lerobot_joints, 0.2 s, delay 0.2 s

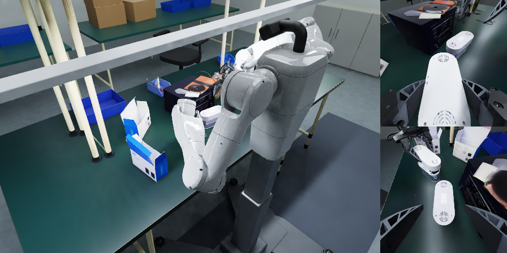R joints 12 -29 -45 -93 57 1 41, 411 -173 156, 9 65 -75, 99 -14 -1, 90. L joints 95 -52 -71 -120 -8 52 -35, 367 83 119, 40 -53 -74, -80 -60 0, 70. Camera -356 752 867, 59 -53 -61, -67 -74 0
{"right_j1.pos": 11.7, "right_j2.pos": -29.2, "right_j3.pos": -44.7, "right_j4.pos": -93.4, "right_j5.pos": 57.4, "right_j6.pos": 0.8, "right_j7.pos": 41.0, "right_grip.pos": 100, "left_j1.pos": 95.1, "left_j2.pos": -52.3, "left_j3.pos": -71.4, "left_j4.pos": -120.4, "left_j5.pos": -7.7, "left_j6.pos": 51.6, "left_j7.pos": -35.3, "left_grip.pos": 78}

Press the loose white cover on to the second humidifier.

{"right_j1.pos": 11.7, "right_j2.pos": -29.2, "right_j3.pos": -44.6, "right_j4.pos": -93.4, "right_j5.pos": 57.4, "right_j6.pos": 0.8, "right_j7.pos": 41.0, "right_grip.pos": 100, "left_j1.pos": 95.8, "left_j2.pos": -53.0, "left_j3.pos": -70.4, "left_j4.pos": -117.9, "left_j5.pos": -7.0, "left_j6.pos": 49.0, "left_j7.pos": -34.5, "left_grip.pos": 63}
